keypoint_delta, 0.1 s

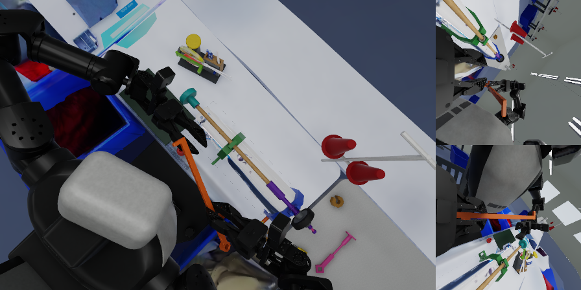R -21 737 -123, -76 45 47, 65 58 49, 16. L -53 758 45, 70 -4 -71, -59 -59 -55, 32. Camera 1104, 0 100 7, 100 0 0

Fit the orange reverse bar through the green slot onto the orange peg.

R521511516508492518486475503 L500500500503502502498497497
